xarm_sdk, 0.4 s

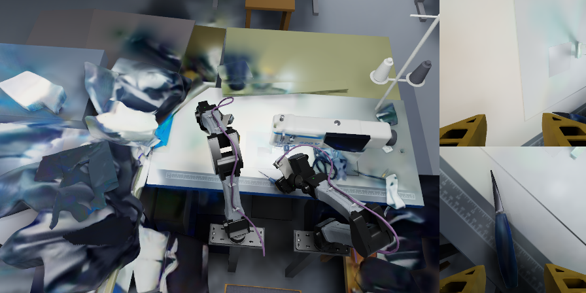R 224 -7 74, 40 34 -85, 70 -72 4, 38. L 375 204 74, 9 -56 -83, -8 -83 55, 36. Camera -347 198 1369, 47 4 -88, 8 -100 0
right.set_servo_cartesian([224.4, -7.0, 73.7, 177.3, -31.6, 45.6])
right.set_gripper_position(346)
left.set_servo_cartesian([375.2, 203.5, 73.8, 146.4, -6.8, -1.0])
left.set_gripper_position(328)

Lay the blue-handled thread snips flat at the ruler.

right.set_servo_cartesian([195.4, -41.4, 121.4, 178.1, -26.3, 45.4])
right.set_gripper_position(356)
left.set_servo_cartesian([363.1, 214.5, 89.0, 146.9, -5.6, -3.1])
left.set_gripper_position(339)
